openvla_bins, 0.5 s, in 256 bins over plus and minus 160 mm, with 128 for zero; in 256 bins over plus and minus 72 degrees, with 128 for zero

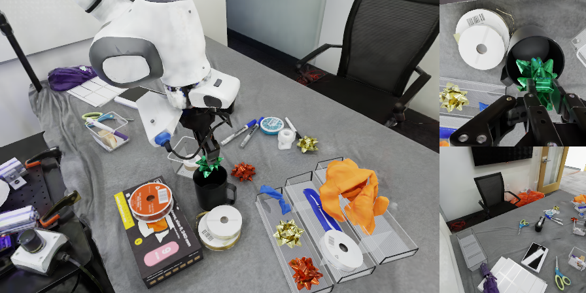R -24 23 635, 16 70 70, -37 -61 70, 22. Camera 609, -5 -74 -67

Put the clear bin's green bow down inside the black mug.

128 129 130 128 128 128 1
